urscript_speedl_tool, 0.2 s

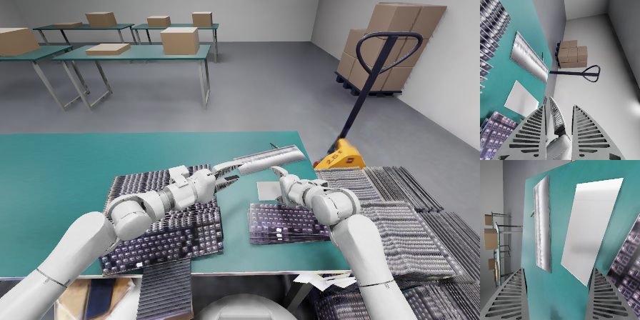R 142 580 517, -24 61 75, 19 79 -59, 119. L -11 461 466, 72 22 65, 19 -97 12, 49. Base. Camera 675, 0 66 75, 100 0 0

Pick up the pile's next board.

speedl(in_tool([-0.006, 0.018, 0.018, -0.01, -0.02, 0.01]), a=5) # right
rq_move(0) # right
speedl(in_tool([-0.065, 0.004, -0.080, -0.10, -0.42, 0.25]), a=5) # left
rq_move(147) # left
set_base([0.000, 0.000, 0.00])
